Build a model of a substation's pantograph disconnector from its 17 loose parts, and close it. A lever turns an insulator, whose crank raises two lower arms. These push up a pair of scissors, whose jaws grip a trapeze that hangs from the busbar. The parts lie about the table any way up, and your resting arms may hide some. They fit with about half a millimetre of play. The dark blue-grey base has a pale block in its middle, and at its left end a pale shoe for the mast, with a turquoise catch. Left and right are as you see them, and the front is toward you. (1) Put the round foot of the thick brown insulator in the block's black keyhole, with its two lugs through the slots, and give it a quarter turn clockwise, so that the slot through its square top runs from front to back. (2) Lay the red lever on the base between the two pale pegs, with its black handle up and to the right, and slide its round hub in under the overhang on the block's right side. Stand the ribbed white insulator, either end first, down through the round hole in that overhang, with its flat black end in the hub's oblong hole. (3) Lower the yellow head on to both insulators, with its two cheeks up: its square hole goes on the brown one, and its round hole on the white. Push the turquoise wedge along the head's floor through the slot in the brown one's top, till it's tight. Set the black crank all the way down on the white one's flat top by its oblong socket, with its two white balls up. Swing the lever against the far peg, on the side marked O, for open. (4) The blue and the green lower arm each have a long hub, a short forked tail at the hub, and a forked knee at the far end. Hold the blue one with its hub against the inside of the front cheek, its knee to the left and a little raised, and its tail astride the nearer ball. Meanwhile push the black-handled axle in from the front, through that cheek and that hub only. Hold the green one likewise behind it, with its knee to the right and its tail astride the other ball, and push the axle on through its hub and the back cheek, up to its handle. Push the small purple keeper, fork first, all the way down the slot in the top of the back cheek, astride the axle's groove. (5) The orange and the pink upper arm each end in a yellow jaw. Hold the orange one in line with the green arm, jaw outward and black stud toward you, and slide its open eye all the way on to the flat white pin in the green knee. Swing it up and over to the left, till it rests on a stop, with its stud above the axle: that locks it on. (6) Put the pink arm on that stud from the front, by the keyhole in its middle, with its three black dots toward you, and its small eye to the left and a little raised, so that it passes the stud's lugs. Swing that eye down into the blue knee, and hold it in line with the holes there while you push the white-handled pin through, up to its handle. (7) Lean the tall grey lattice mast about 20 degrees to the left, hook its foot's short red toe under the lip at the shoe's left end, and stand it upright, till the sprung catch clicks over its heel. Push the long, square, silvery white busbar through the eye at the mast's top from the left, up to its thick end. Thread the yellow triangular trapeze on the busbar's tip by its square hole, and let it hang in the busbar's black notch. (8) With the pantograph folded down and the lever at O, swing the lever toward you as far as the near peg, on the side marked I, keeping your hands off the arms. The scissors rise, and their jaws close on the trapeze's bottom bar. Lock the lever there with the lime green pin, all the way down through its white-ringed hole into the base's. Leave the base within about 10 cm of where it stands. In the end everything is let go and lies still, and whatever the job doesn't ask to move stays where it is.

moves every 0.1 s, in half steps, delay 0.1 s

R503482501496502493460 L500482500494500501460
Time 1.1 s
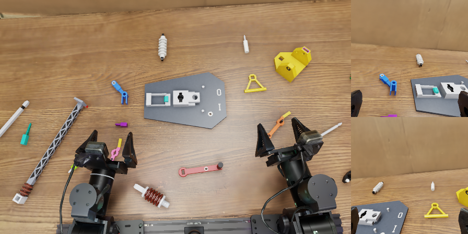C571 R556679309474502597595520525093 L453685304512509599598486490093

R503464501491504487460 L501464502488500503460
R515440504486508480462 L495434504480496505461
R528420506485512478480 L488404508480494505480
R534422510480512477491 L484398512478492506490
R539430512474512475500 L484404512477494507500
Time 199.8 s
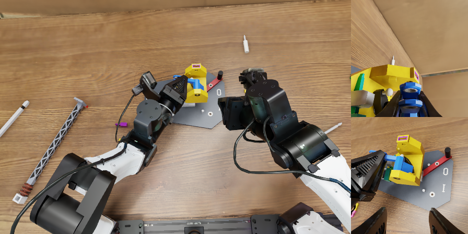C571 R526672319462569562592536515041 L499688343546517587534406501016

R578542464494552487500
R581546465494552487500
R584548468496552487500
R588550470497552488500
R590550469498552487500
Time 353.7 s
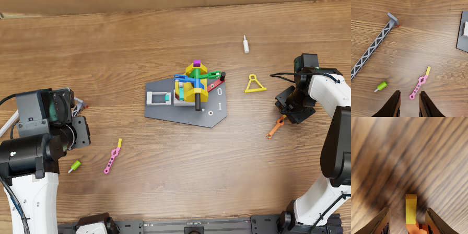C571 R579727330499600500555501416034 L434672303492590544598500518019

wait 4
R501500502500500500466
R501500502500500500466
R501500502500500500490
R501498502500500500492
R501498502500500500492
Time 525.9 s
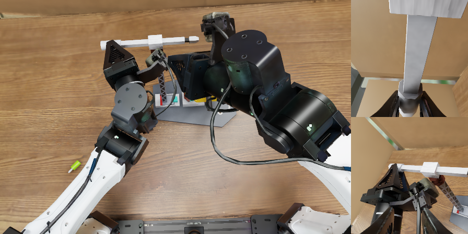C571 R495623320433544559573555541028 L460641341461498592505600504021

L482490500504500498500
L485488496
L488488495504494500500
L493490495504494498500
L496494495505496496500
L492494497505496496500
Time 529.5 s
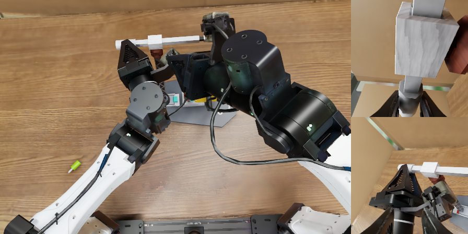C571 R495623320433544559573555541028 L468641341463499593509599505021

L509492500502500499500
L507494501
L506494499
L504494500
L504494500
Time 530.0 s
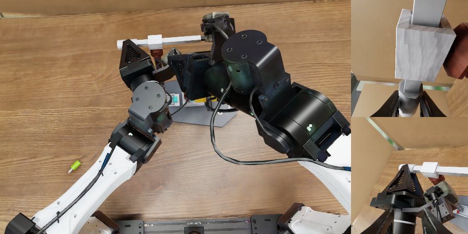C571 R495623320433544559573555541028 L469641341462499593510599505021

L502494499
L500494500
L497494499
L497494499
L495494498
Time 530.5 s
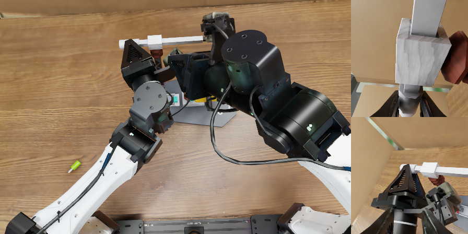C571 R495623320433544559573555541028 L470641342463499593509599505021

L495494498
L495494498
L495494498
L496496497
L502496499
L508496498503500496500
L513498498
L516500501500502496500
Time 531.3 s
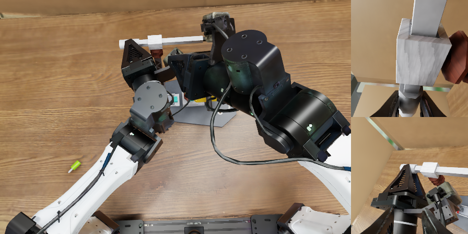C571 R495623320433544559573555541028 L470641342463499593509599505021

L516500501499504498500
L511500499500504500500
L511500499503502501500
L513498498503498501500
L517498498501500497500
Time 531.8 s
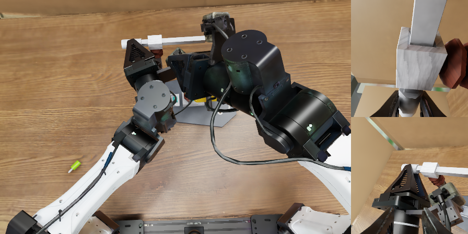C571 R495623320433544559573555541028 L471641342463499593509600504021

L520500499502500495500
L517498498502502495500
L517498498502504495500
L515496499
L517496498504502498500
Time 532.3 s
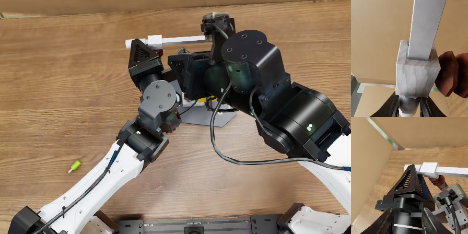C571 R495623320433544559573555541028 L473641342463500593509600504021

L515496499
L511496499
L508496498
L508496498
L508496498
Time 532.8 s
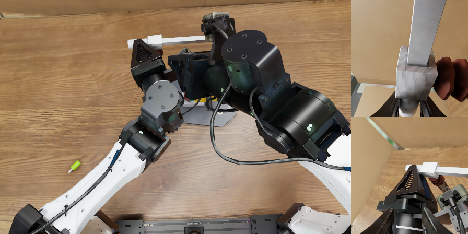C571 R495623320433544559573555541028 L474641342463499593509599505021

L508496498
L506496499
L506496499
L506498499
L504498500
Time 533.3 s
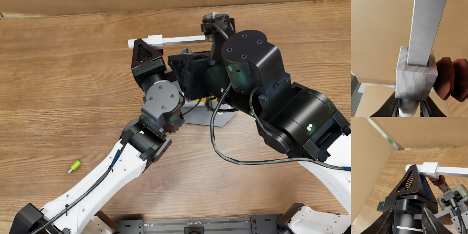C571 R495623320433544559573555541028 L475641342463499593509599505021

L504498500
hold
hold
L500500500499502498490
L498500501
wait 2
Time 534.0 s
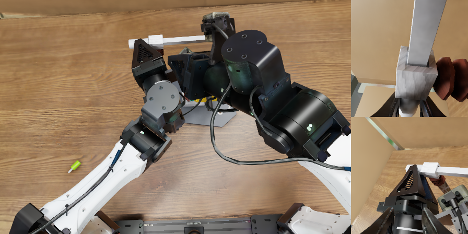C571 R495623320433544559573555541028 L475641342463499593509599505021

hold
hold
hold
hold
hold
hold
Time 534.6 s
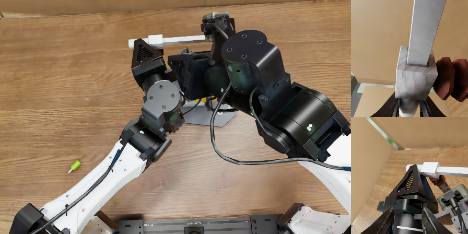C571 R495623320433544559573555541028 L475641342463499593509599505021

hold
R503484501495506503500
R506470504488512503500
R520462517482522504500
R531468532478530504500
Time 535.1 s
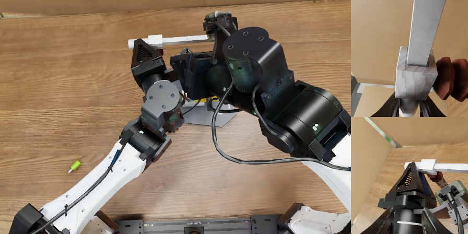C571 R497621319435548559574556537028 L475641342463499593509599505021

R544490541472536502500
R552502546471540501500
R555514544470540499500
R558520545470540499500
R562528545470542499500
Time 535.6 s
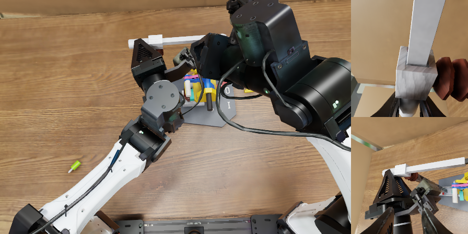C571 R507621324449562560581558509028 L475641342463499593509599504021

R567536545472542498500
R566542543475540499500
R567546541475540499500
R547534533481530498500
R544542532480528496500
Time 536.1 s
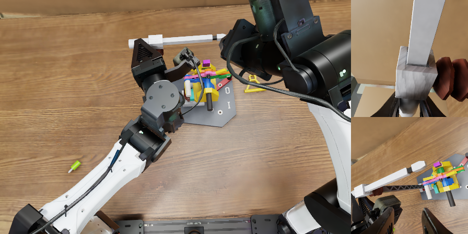C571 R522630331468576556581553475028 L475641342464499593509599504020

R547550533480530496500
R548550530480530496500
R552564528477532494500
R555572531476532492500
R550568529479530493500
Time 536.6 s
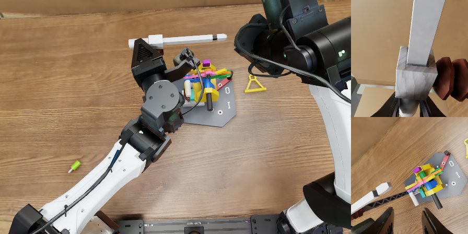C571 R531637336478583551576548455028 L475641342464499593509599504020

R551572531479530493500
R551574531479532493500
R547568533480530492500
R547574533480532492500
R549578532480534492500
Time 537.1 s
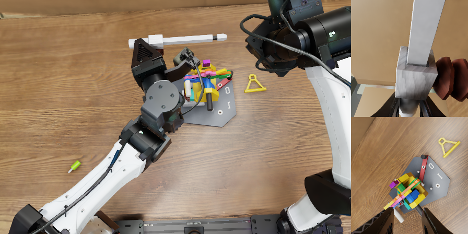C571 R540648340488589544569539439028 L475641342464499593509599504020

R548574530482532491500
R548578530482534491500
R548584530482534491500
R546582526482532491500
R544586525481534489500
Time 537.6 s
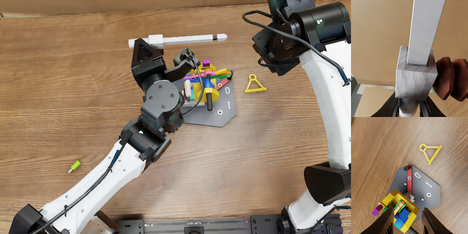C571 R548661344499594535557530423028 L475641342464499593509599504020

R541588524481534489500
R538586524483532488500
R538592524483534488500
R536596523483536488500
R534592519483534488500
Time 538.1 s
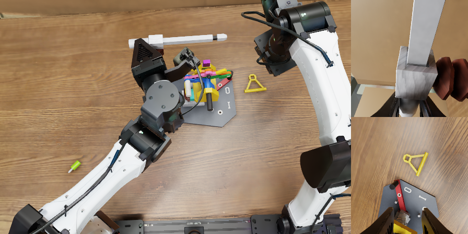C571 R554676349508597525543519412028 L475641342464499593509599504020

R524596517482534486500
R514596515484534486500
R509592513487532486500
R492586511487530486500
R479576508487528486500
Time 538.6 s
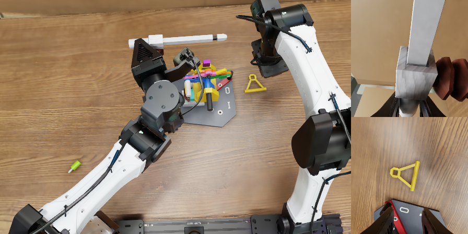C571 R557692352517598512526508404028 L475641342464499593509599504020

R470564508489524487500
R471546510495520489500
R482534509499516489500
R492530506500512491500
R495532504500508491500
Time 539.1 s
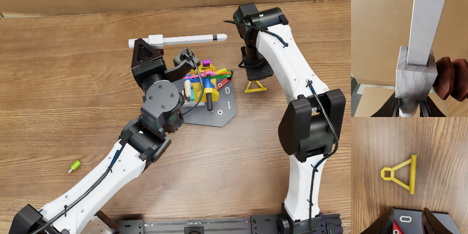C571 R553703353522598503513500401028 L475641342464499593509599504020

R496532502498504492500
R496538497496502493500
R496542493494502492500
R497544490492502493500
R496540493494502492500
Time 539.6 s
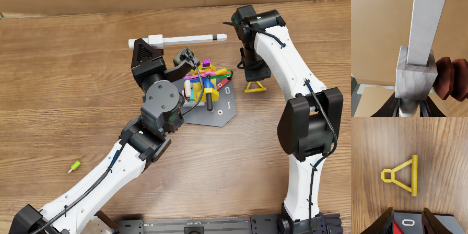C571 R552705353522597504511502401028 L475641342464499593509599504020

R496534493494502492500
R496530493494500492500
R497526495494500492500
R499526494494500492500
R497524495494500492500
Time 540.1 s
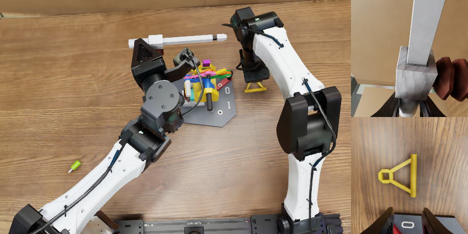C571 R552707353522597503510501401028 L475641342464499593509599504020

R498522496496500493500
R498518496497500495500
R501508497
R502504499
hold
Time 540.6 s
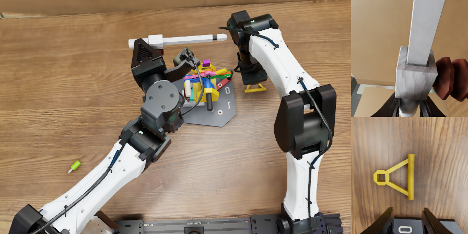C571 R552710352525597501510498401028 L475641342464499593509599504020

hold
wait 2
R513522494496500497500
R526542489494500496500
R529554490494500496500
R527552496
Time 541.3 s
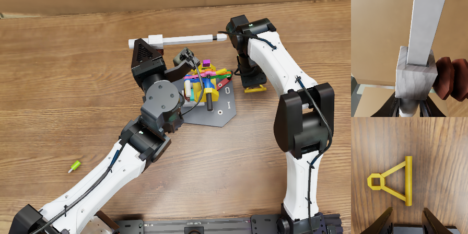C571 R553714351526596500510497401028 L475641342464499593509599504020

R527544500
R525528501
R523522502
R522518505500500500500
R521520503
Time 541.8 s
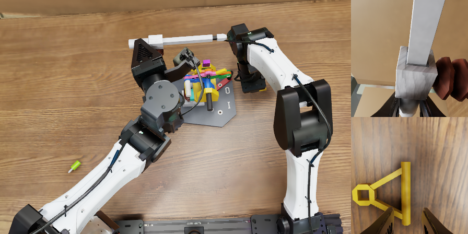C571 R555722351527596500510497401028 L475641342464499593509599504020

R521518501
R517516503
R515516504500498500500
R513518505
R514516502
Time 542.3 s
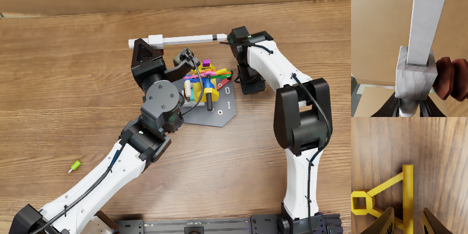C571 R555725352527596500510498400028 L475641342464499593509599504020

R514510502
R513508500
R513504500
R513502503
R513502503
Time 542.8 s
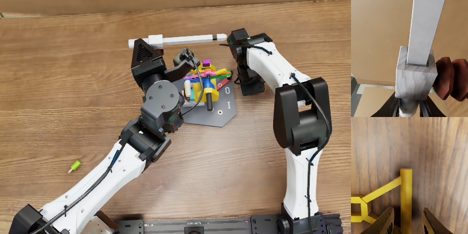C571 R555727352527596500510498400028 L475641342464499593509599504020

R513502503
R512500501
R507500501
hold
hold
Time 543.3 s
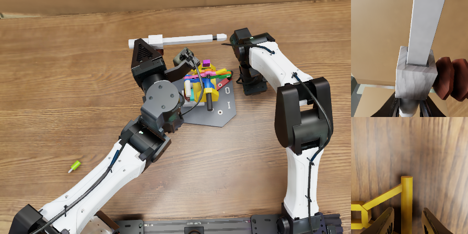C571 R557727352527596500510497401028 L475641342464499593509599504020

hold
R500500500502500499472
R500500500502500499472
R499498498500500500492
R499498498500500500491
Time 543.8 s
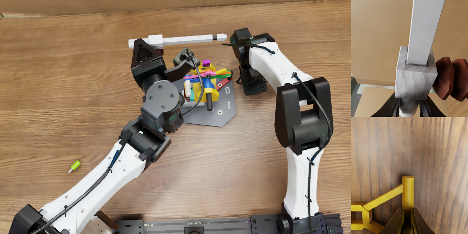C571 R557727352527596500510497401009 L475641342464499593509599504020

R499498498500500500491
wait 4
R495464507504498503491
R490430516509496505491
R491416509511490513491
R488404508517484521491
R485394505524476531492
R485400501526474534491
R479408503527470538491
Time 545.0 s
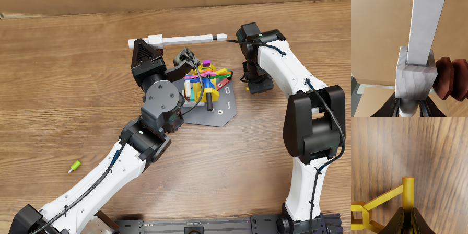C571 R557715350518598508519505402009 L475641342464499593509599504020

R474414502527468538491
R470414502527466538491
R469414500530466539491
R467412501530466539491
R466412499530464539491
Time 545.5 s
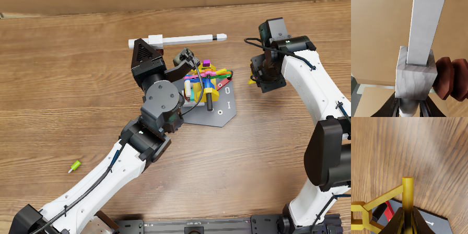C571 R555703350497597524531524408009 L475641342464499593509599504020

R464412500533464540491
R462412496533464540491
R462410494533464540491
R462408494533462540491
R461408493533462540491
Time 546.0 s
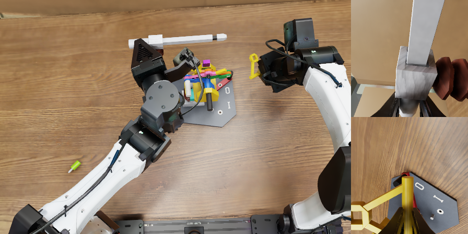C571 R552691349470587539538548421009 L475641342464499593509599504020

R460408491535462539491
R457406490535462541491
R458406487535462541491
R459406484535462541491
R458406483535462541491
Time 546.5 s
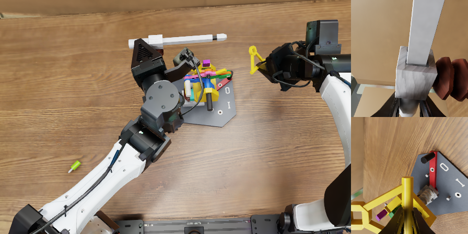C571 R549681349448573544539567436009 L475641342464499593509599504020

R458404483535462541491
R459404480535460541491
R460406477535462541491
R459406476535462541491
R460410473533462540491
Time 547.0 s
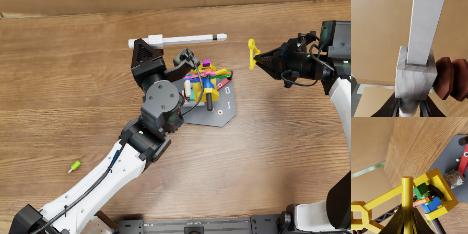C571 R544670348425550543531585457009 L475641342464499593509599504020

R462412472531462540491
R459420471527464542491
R456428470521464543491
R456438468510466544491
R456442468502466546491
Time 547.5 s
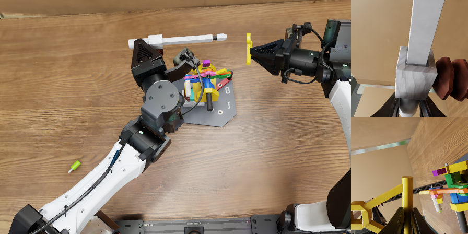C571 R539661348411527537520595477009 L475641342464499593509599504020

R454458469504464540491
R449472469504464536491
R458486469493470526491
R464500473475476517492
R471496481482482509491
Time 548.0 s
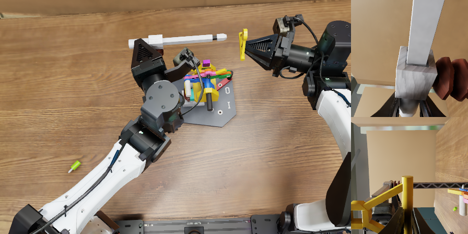C571 R533655346404504527502600494009 L475641342464499593509599504020

R468486485498486505491
R471486485504488505491
R471490487504490503491
R473492491502492504491
R475492494504492503491
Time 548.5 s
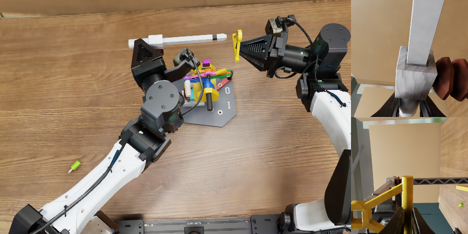C571 R529652345403501523500600499009 L475641342464499593509599504020

R480496496499492503491
R486500498496494502491
R487498497
R489496496
R489496496
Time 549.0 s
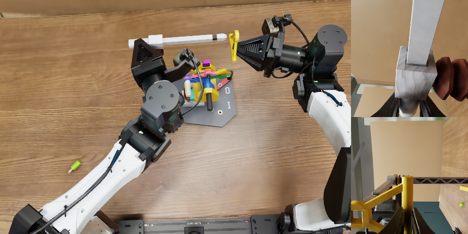C571 R527652345402500522500600499009 L475641342464499593509599504020

R489496496
R490496498
R495496498
R497494499
R499492498
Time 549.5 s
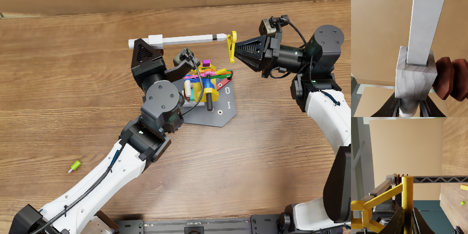C571 R526653345402500521499600498009 L475641342464499593509599504020

R499492498
R500492500
R500494500
R500494500
R500494500
R500494500
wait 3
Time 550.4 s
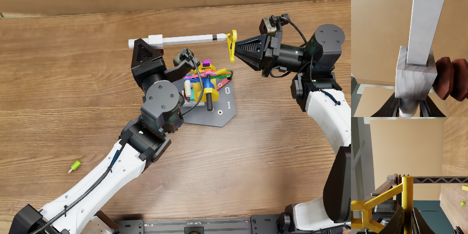C571 R526652345402500521499600498009 L475641342464499593509599504020

hold
R493504499498498501491
R484506499496494502491
R481506498496494502491
R485504501499498503491
R489502501
R492506502
